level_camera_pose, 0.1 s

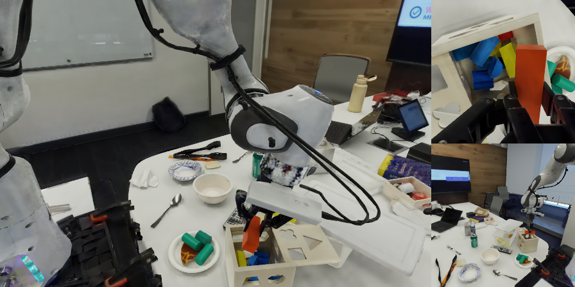R 89 458 455, -25 97 5, -95 -25 18, 31. Camera 651, 0 45 89, 100 0 0
R522615364475597505405475518031

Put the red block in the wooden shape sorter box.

R523629365471596505406470514000
